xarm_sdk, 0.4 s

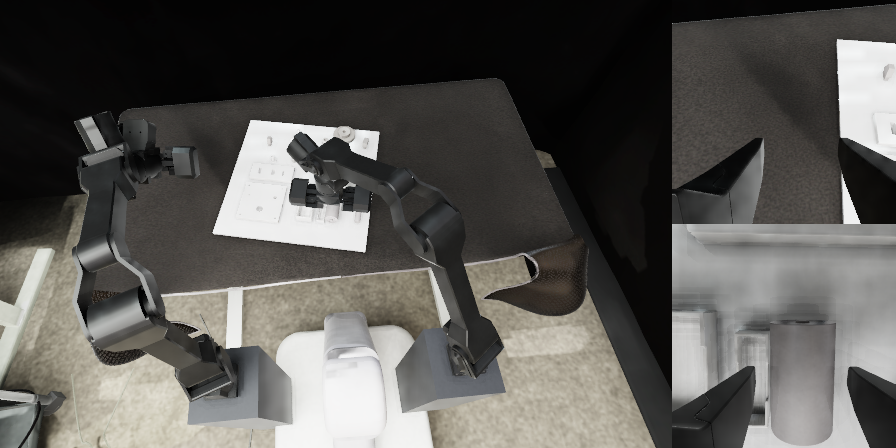R 379 -7 40, 19 -3 -98, -21 -98 -1, 45. L 448 342 197, 76 -11 -65, -13 -99 1, 38. Camera -116 7 841, 49 -2 -87, -9 -100 -2
right.set_servo_cartesian([379.3, -6.8, 40.2, -179.5, -11.3, -12.4])
right.set_gripper_position(448)
left.set_servo_cartesian([447.8, 342.3, 197.4, 179.4, -49.8, -7.2])
left.set_gripper_position(376)

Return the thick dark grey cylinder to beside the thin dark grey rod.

right.set_servo_cartesian([376.0, -8.7, 80.3, -179.1, -14.4, -10.9])
right.set_gripper_position(549)
left.set_servo_cartesian([447.9, 342.1, 197.3, 179.4, -49.8, -7.2])
left.set_gripper_position(383)
